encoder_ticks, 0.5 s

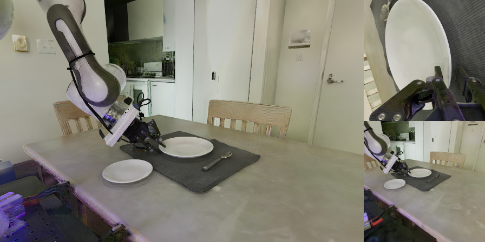R joints 62 38 -38 -134 -99 155 77, 508 83 25, 60 -49 -64, -49 40 -77, 25. Camera 30 -423 296, 74 63 -24, 65 -76 0
2751,2476,1612,518,923,3807,2920,25

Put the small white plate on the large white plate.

2756,2475,1608,516,923,3792,2918,24
